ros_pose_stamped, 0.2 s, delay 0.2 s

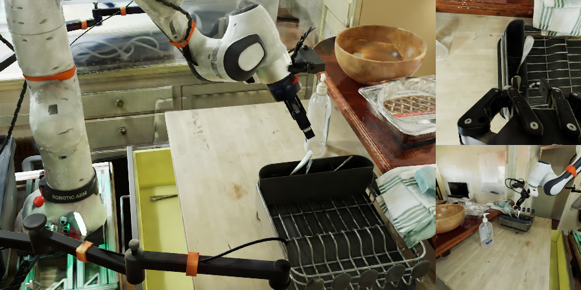R 583 -24 264, 46 -18 -87, -11 -98 14, 37. Camera 139 -1070 1007, 17 80 -58, 98 -20 0
pose: {position: {x: 0.5830, y: -0.0237, z: 0.2638}, orientation: {x: 0.966, y: -0.038, z: 0.240, w: 0.084}}
gripper: {position: 0.0369}

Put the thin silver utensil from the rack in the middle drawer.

pose: {position: {x: 0.5681, y: -0.0197, z: 0.2324}, orientation: {x: 0.968, y: -0.038, z: 0.235, w: 0.077}}
gripper: {position: 0.0364}
